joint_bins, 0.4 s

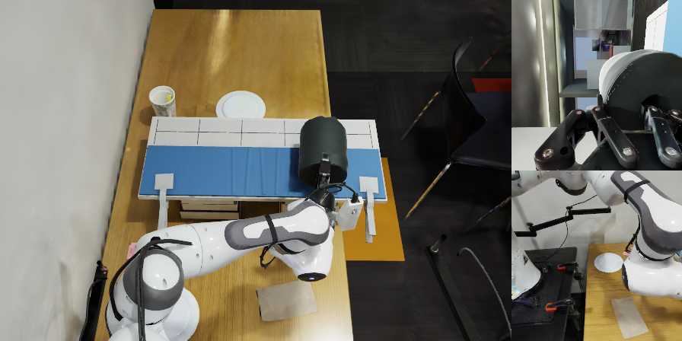R joints 49 76 -65 -118 -164 120 146, 724 -215 296, 98 -19 -1, -1 0 -100, 47. Camera -24 -15 1369, 56 -1 -83, -1 -100 0

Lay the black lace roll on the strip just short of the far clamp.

122 134 134 136 134 127 126 22
